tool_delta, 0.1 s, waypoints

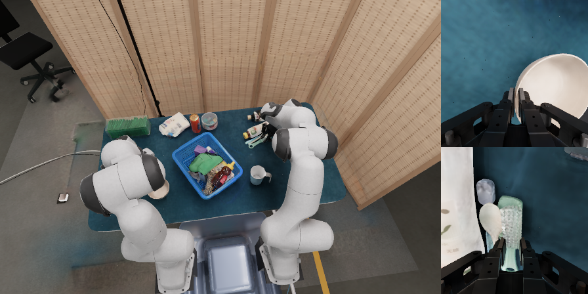R 245 1217 809, -38 92 -4, 52 18 -84, 18. L -390 1167 507, 19 97 -18, 72 -26 -64, 6. Camera 1248, -2 85 53, 100 2 0

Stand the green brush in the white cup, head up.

R498497456501501501482 L499490523502498499494
